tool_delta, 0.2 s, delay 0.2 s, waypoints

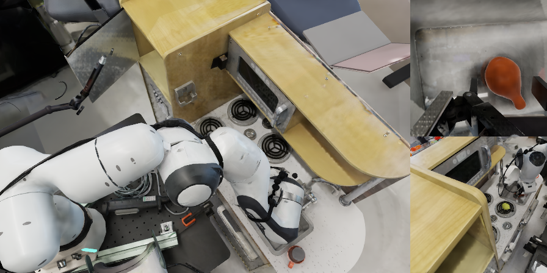R 240 1183 260, 33 94 -3, 48 -20 -86, 66. Camera 1149, 0 90 44, 100 0 0

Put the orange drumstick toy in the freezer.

R502502510499501502501
